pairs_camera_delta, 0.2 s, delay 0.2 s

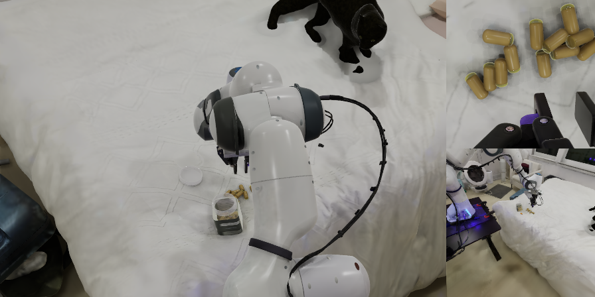R 49 56 1969, 0 72 70, -99 10 -9, 24. Camera 1454, 0 -74 -68

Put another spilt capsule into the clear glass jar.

position x=+0 y=+5 z=+15 rotation rx=-1.6 ry=-2.4 rz=-2.1 grip=-1
